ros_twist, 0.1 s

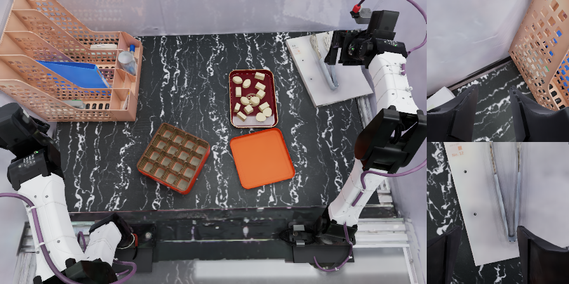R 549 -393 144, 67 7 -74, 4 -100 -7, 66. L 259 518 245, 47 78 -42, 88 -46 13, 39. Camera -10 23 894, 34 0 -94, -1 -100 -1

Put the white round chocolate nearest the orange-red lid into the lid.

right_twist: {linear: {x: -0.121, y: 0.208, z: -0.027}, angular: {x: -0.01, y: 0.24, z: -0.44}}
right_gripper: {position: 0.066}
left_twist: {linear: {x: 0.000, y: 0.000, z: 0.000}, angular: {x: 0.00, y: 0.00, z: 0.00}}
left_gripper: {position: 0.040}
